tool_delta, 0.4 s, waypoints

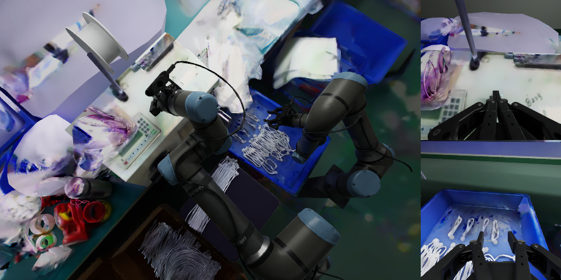R 331 1297 443, -68 64 35, 46 0 89, 53. L -189 769 334, -57 71 42, 59 0 81, 0. Camera 1147, 0 97 23, 100 0 0

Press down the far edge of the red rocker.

R500500500500500500499 L499500505500500500501
